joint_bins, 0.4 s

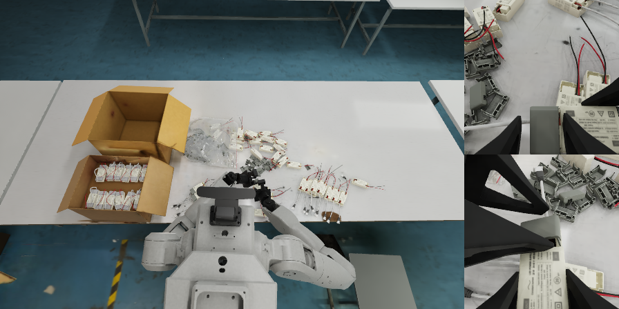R joints 13 -50 31 122 -52 -25 -32, 438 -187 90, 75 20 -63, 25 -97 -1, 40. L joints 11 12 -40 -95 -7 34 42, 487 -170 99, 22 -78 -58, -97 -26 -1, 37. Camera -90 -16 1428, 50 0 -87, 3 -100 2

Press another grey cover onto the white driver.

121 128 132 126 130 122 139 0 115 153 142 95 135 135 138 109
